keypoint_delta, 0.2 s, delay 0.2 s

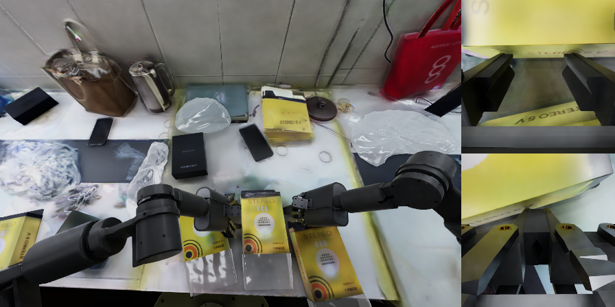R 168 598 116, -34 94 9, 26 0 97, 0. L 5 599 103, 40 91 6, 2 6 -100, 48. Camera 635, -2 87 49, 100 3 0

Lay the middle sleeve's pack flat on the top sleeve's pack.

R499490500497498500497498500 L500491500506498498506496507
